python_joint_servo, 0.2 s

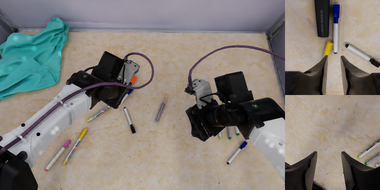R joints 13 91 70 -52 -18 -20, 298 -192 109, 18 38 -91, 60 -77 -20, 48. L joints -28 120 95 -41 2 6, 409 82 61, 32 -23 -92, -57 -82 0, 22. Camera 163 -17 747, 36 1 -93, 1 -100 -1
right.servo_j([0.233, 1.593, 1.215, -0.900, -0.314, -0.346])
right.gripper.move(0.048)
left.servo_j([-0.485, 2.089, 1.655, -0.723, 0.043, 0.111])
left.gripper.move(0.022)

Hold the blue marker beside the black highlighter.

right.servo_j([0.300, 1.615, 1.283, -0.987, -0.377, -0.390])
left.gripper.move(0.021)
